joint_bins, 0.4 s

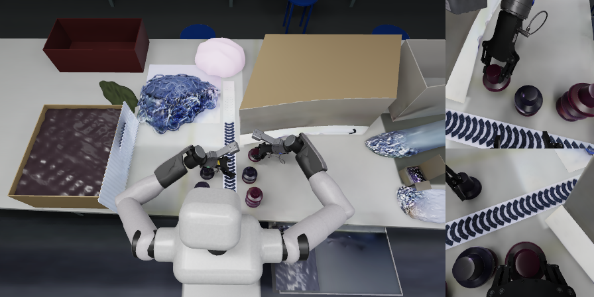R joints 49 51 -58 -81 27 29 53, 503 -171 101, 23 56 -80, 93 -37 1, 42. L joints -45 33 59 -105 -30 59 -32, 403 -43 133, 16 -59 -79, -96 -27 0, 70. Camera -112 -23 1326, 46 2 -89, 2 -100 -1

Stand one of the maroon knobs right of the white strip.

123 132 127 148 126 106 134 99 125 102 137 141 117 137 156 255
